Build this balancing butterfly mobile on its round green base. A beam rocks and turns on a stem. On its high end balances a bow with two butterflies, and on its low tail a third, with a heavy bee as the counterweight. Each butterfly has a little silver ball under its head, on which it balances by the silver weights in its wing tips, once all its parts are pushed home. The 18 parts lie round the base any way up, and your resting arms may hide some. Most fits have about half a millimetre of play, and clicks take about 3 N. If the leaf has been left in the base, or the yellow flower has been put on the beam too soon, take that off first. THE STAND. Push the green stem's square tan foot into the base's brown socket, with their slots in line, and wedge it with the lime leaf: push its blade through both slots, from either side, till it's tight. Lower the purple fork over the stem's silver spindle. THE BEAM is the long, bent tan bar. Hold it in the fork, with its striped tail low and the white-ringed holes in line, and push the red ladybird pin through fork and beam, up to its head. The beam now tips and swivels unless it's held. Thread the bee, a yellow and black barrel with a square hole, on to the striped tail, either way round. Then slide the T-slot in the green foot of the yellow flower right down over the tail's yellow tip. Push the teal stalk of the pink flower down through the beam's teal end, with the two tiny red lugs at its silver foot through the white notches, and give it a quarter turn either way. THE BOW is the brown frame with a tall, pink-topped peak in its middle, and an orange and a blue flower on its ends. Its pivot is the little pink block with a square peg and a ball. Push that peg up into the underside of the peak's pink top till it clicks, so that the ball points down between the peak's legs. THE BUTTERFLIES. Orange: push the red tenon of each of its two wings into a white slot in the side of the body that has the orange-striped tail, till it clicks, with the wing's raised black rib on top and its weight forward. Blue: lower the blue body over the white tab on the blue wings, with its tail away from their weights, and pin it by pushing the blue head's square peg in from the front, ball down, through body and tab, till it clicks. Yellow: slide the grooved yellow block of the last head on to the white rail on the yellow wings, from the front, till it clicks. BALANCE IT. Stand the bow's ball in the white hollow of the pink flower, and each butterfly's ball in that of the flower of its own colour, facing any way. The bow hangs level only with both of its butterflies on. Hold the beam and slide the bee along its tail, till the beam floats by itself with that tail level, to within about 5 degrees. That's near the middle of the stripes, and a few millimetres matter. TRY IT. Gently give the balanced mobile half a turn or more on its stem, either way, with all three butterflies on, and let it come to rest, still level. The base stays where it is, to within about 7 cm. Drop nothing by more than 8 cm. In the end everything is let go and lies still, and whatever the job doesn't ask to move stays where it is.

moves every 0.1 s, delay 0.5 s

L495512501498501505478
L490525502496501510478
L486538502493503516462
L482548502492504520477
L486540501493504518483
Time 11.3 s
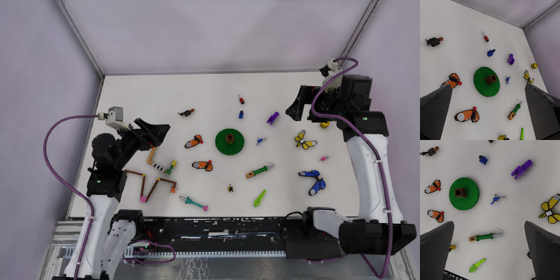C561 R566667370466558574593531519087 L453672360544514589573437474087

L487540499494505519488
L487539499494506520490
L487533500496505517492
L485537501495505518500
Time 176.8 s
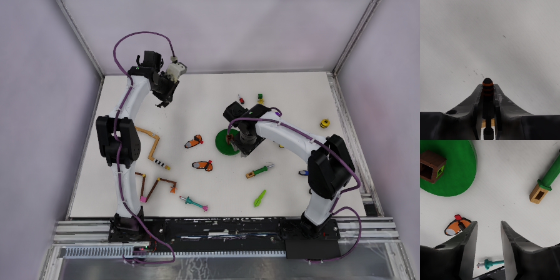C561 R518717356511596525569511429029 L452708418532584544574507433011

R474504498516495484500 L490488489500496501490
R473505498517495483500 L491488490500497501490
R475504498517495484500 L491488490500497501490
R479504499516496484500 L492488492500497501490
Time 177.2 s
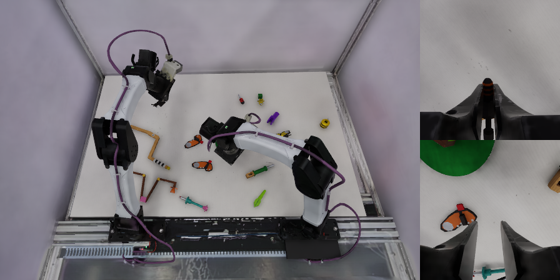C561 R505720351518591536577510436029 L449706417530584545576508435011

R486502501514497486500 L494492495
R491499505513498487500 L497499497
R495497507512498489500 L499504498
R497496507511498490500 L500506499
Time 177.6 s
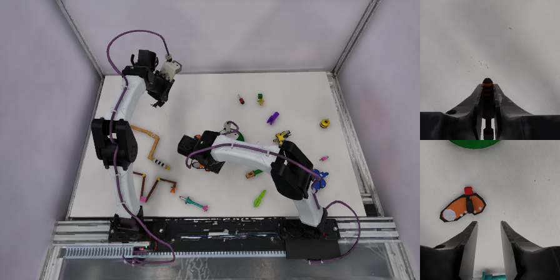C561 R493724346525585547583507444029 L448705415529584545576508436011

R501495507510498492500 L501504500
R503497509509499493500 L501503501
R505499511508499494500 L501503502
R504501513508499494500 L501503502
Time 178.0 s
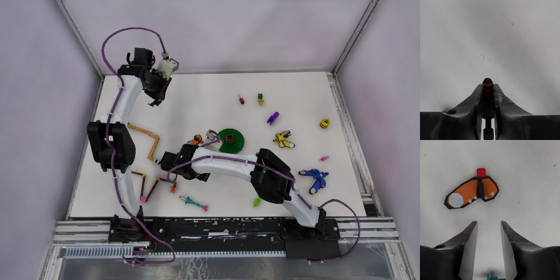C561 R487726344529579553585503448029 L447702414528584546578508438011

R503503514508499494500 L501503502
R502504515508498494500 L501503502
R501501514508498495500 L501502501
R501498513508498496500 L501503502
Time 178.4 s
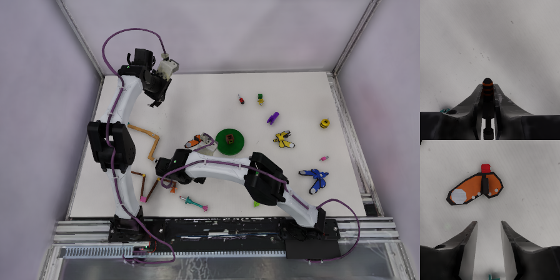C561 R486727343531577556586502449029 L447703414528585546578508438011

R501495512507499498500 L501502502
R500494512507499498500 L500502501
R500494511507499498500 L501502501
R501495511507499498500 L501502501
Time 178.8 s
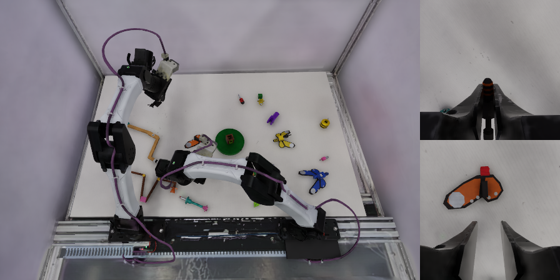C561 R486730344533576556586500450029 L447703414528585546578508438011

R501495510506499498500 L500502501
R501497508505499498500 L500502501
R501498505503499499500 L501501501
R501499503
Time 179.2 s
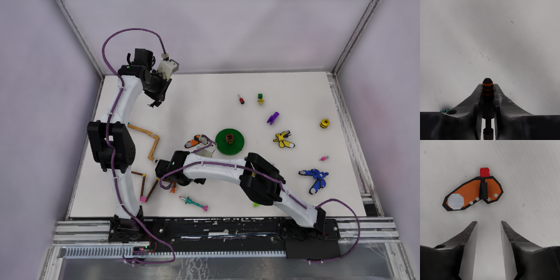C561 R486730345533575557587500450029 L447703414528585546578508438011

hold
hold
hold
hold
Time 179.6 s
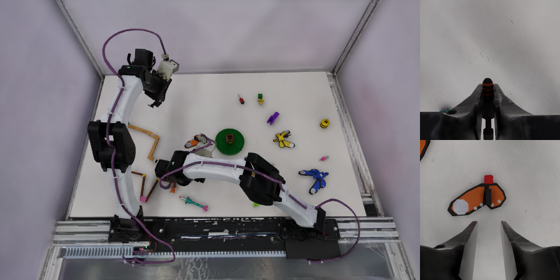C561 R486728347534571562587501451029 L447703414528585545578508437011

R505507505
R508511510
R510514512499501499500
R509511514
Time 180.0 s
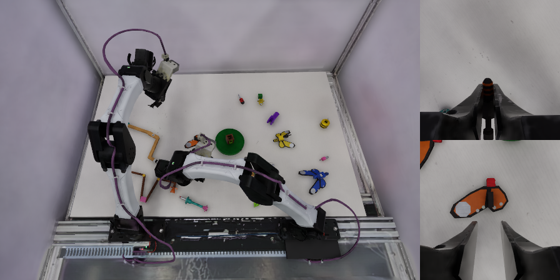C561 R486728347533571562587502451029 L447703414528585545578508437011

R505505512
R505506509
R504506507
R506507507
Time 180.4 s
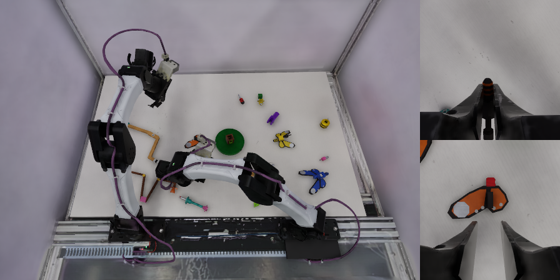C561 R487732348534571562588500452029 L447703414528585545578508437011

R506506508
R507507509
R506505508
R505503506
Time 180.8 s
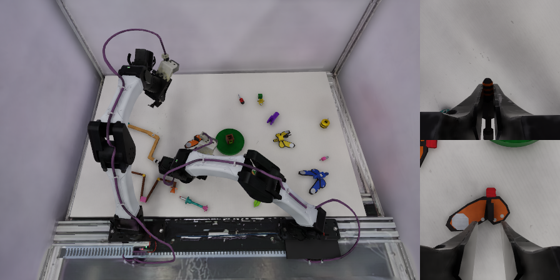C561 R488733351534571562587501451029 L447703414528585545578508438011

R504501504
R503500503
R504499503
R504499502
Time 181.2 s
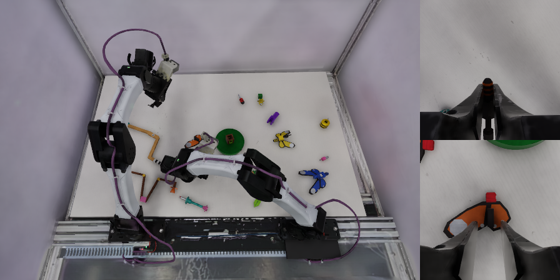C561 R489736353534571562587501451029 L447703414528585545578508438011

R503498502
R502498501
R501498500
R501498500
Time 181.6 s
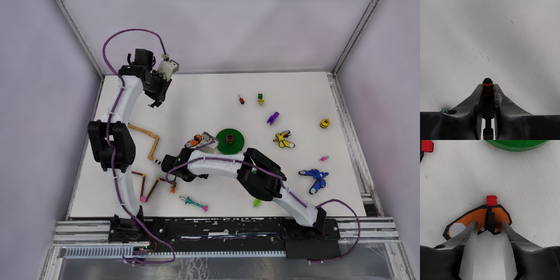C561 R489737353534571562587501452029 L447703414528585545578508438011

R501498500
hold
hold
R499498499
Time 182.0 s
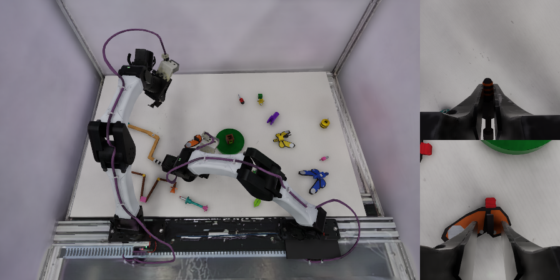C561 R490737354534570562587500452029 L447703414528585545578508438011

R498498498
R498498498
R498498498
R498498498
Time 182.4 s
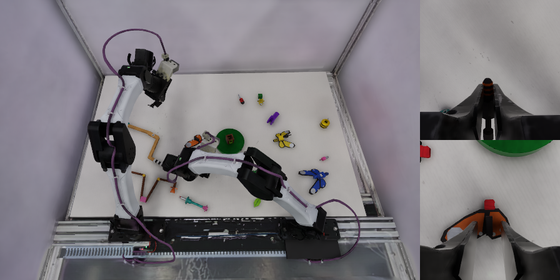C561 R490737354535570562587500451029 L447703414528585545578508438011

R498498498
R498498499
R498498498
R498499498
R499499499
R499499499
hold
R499499500500500500470
R500500500500500500470
R500500500500500499480
R500500500500500500493
R500500501500500500493
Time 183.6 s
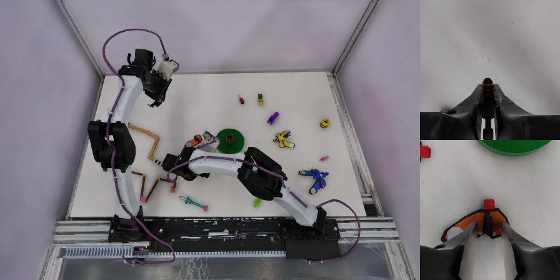C561 R490736354534571562587501451025 L447703414528585546578508438011

R500500501501500500493
hold
hold
hold
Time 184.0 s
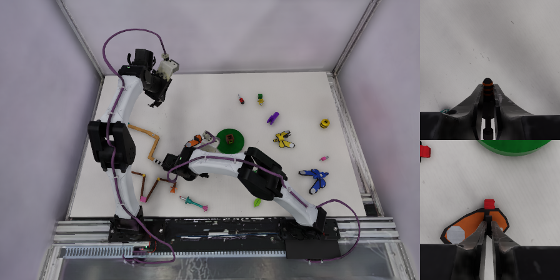C561 R490736354535571561587500451007 L447703414528585546578508438011

hold
R500486500 L510502490499506499490
R500471499500499500493 L520503479497512497490
R494465499503492498493 L528505468496518496490
R487462501506486497493 L534505457495522495490
R487470501507485497493 L529498461497519496490
R484476501509482495493 L529493461498520495490
R482480503511480494493 L528493460498521495490
R486485504511482494493 L523498462496518496490
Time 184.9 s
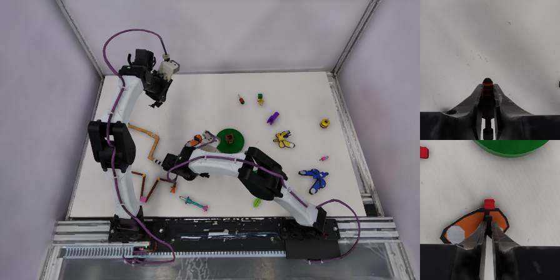C561 R490731354534571562588500452007 L450706411533585540573504431011

R485483505512481493493 L526501457494520496490
R483481506513480494493 L528501454494521495490
R484483506512482495493 L523501457494518496490
R482480506512481495493 L525500453494519495490
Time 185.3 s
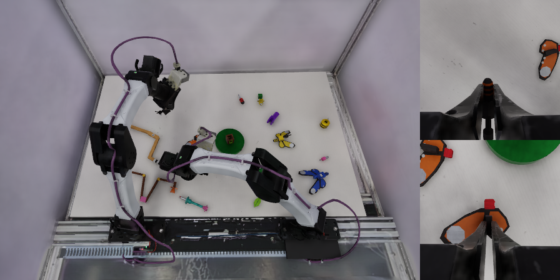C561 R487725353527568569593500464007 L458706404542584534561501421011

R479478506513480495493 L526499453495520495490
R481481506512483496493 L522499456495518496490
R481482505512483496493 L522499457494518496490
R481482505512484497493 L519499460494516496490
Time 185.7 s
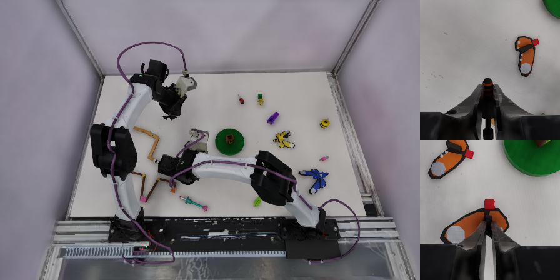C561 R484721353517562577598496481007 L466708395550584522547495412011

R482483505511485498493 L516500461494515496490
R483483504511487499493 L513500462494513497490
R484484508509491500493 L511499466495512497490
R487486510508495501493 L508497470495510497490
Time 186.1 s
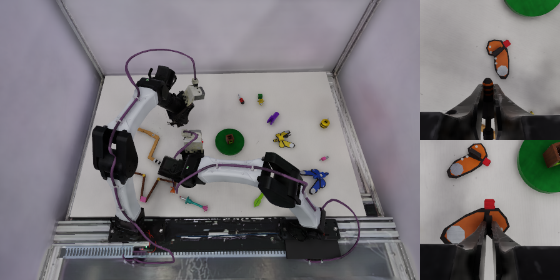C561 R481717354506556583600492498007 L474708387556582512532492405011

R490488512506497501493 L506497473496508497490
R492490513505499502493 L505498474495507498490
R493490514505499502493 L504498474495507498490
R493489514504500503493 L505498474495507498490
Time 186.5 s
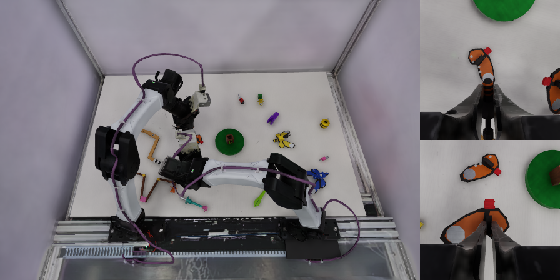C561 R478714355496551586599488511007 L479709381559581502519489403011

R493489515504500503493 L504498475495506498490
R494490513504501503493 L503498477496505499490
R492491510504500504493 L501498478496504499490
R491491508503500505493 L499498480496503500490
